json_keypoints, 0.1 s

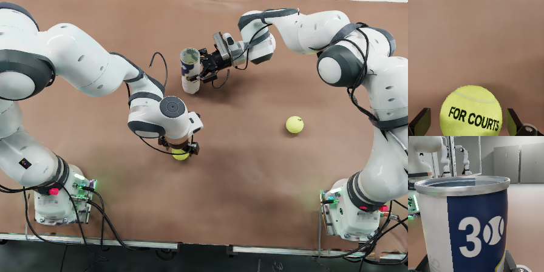R 443 97 122, -34 92 -17, 94 34 -2, 74. L 136 108 31, 0 0 -100, -22 -98 0, 85. Camera -277 14 1124, 40 0 -91, 5 -100 2
{"right": {"points": [483.8, -14.3, 143.0, 398.4, 80.3, 123.5, 487.1, 112.8, 121.5]}, "left": {"points": [135.5, 108.4, 151.4, 124.7, 57.2, 31.4, 147.2, 159.4, 31.4]}}

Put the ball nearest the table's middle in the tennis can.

{"right": {"points": [483.8, -14.3, 143.1, 417.1, 87.2, 123.1, 468.6, 106.0, 122.0]}, "left": {"points": [136.8, 105.5, 150.1, 125.8, 53.9, 30.2, 148.3, 156.7, 30.1]}}
